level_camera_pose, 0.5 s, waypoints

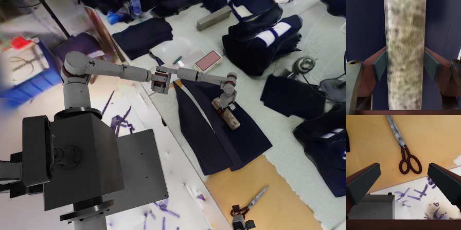R 323 967 -187, 37 93 10, 25 0 -97, 78. L 324 1061 368, 14 96 -24, -84 -1 -54, 51. Base. Camera 1093, 0 95 32, 100 0 0
R581742203537593510525500403078 L581765342514596476416499446051 B500500500

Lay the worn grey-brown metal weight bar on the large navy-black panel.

R581742203536593510526500403078 L581765342515596476416499446016
